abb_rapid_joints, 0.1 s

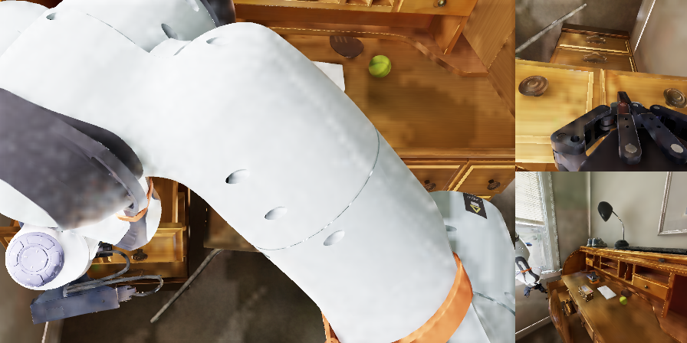R joints 54 50 -14 -116 -105 166 155, 431 336 -104, 51 -6 -86, 10 100 -1, 0. Camera -70 233 713, 58 -29 -76, -32 -94 11
MoveAbsJ [54.5,50.1,-13.7,-115.7,-105.1,166.0,154.9], vmax, fine, tool0;
g_MoveTo 0.0;

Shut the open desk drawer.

MoveAbsJ [48.8,51.4,-10.7,-112.5,-108.9,163.0,154.7], vmax, fine, tool0;
g_MoveTo 0.3;
